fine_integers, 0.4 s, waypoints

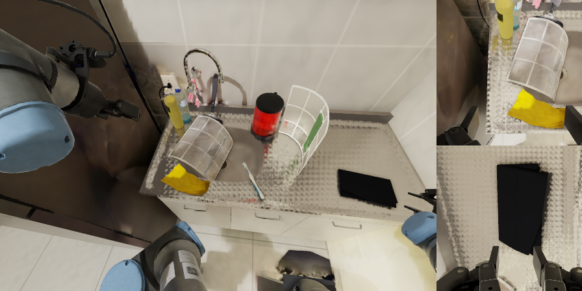R 316 -553 165, 63 8 -78, -78 13 -62, 38. L 378 325 411, 47 0 -88, 0 -100 0, 88. Camera 77 5 745, 56 11 -82, 12 -99 -5
31603,-55280,16532,-16974,18805,-5179,3848,37819,32529,41063,-30465,50,-7559,8759

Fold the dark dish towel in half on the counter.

done
